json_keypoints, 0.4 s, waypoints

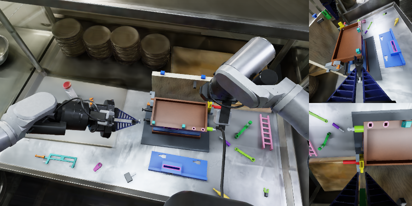R 510 -72 218, 21 1 -98, -6 100 -1, 16. L 397 186 184, 26 -87 -42, -90 -6 -44, 13. Camera 95 54 851, 50 10 -86, 19 -98 0
{"right": {"points": [485.8, -72.8, 335.4, 511.6, -89.9, 218.1, 509.4, -54.1, 217.9]}, "left": {"points": [365.9, 290.2, 234.3, 382.3, 185.1, 176.3, 412.2, 187.0, 190.8]}}

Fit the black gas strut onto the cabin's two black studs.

{"right": {"points": [484.4, -72.5, 335.3, 511.6, -89.0, 218.3, 509.3, -53.9, 218.1]}, "left": {"points": [387.3, 271.8, 215.0, 409.2, 167.0, 159.8, 427.2, 168.1, 168.5]}}
